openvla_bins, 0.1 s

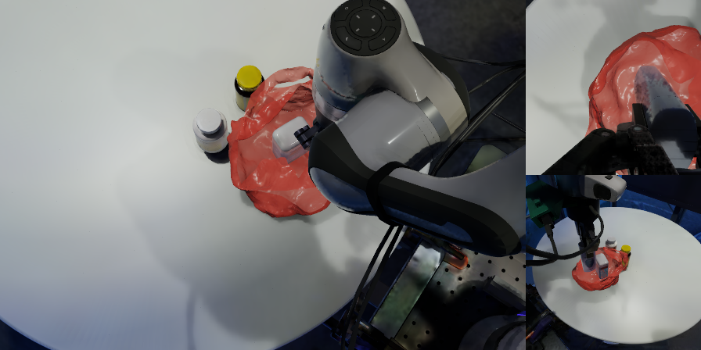R 104 -59 1043, 0 26 97, -83 53 -14, 30. Camera 1184, 0 -25 -97

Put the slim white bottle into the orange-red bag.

128 128 128 128 128 128 0
